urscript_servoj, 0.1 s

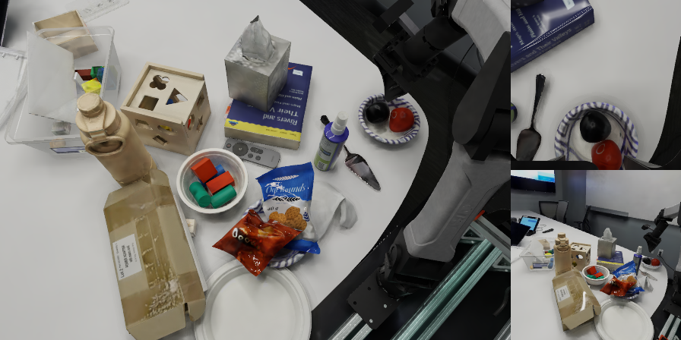R joints -50 114 98 -63 -18 -55, 271 -293 128, 35 7 -93, 12 -99 -3, 68. Camera 102 268 701, 34 -29 -89, -64 -77 0
servoj([-0.8712, 1.9838, 1.7071, -1.1058, -0.3159, -0.9565])
rq_move(21)

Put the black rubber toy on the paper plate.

servoj([-0.8707, 2.0091, 1.6798, -1.0812, -0.3202, -0.9919])
rq_move(22)
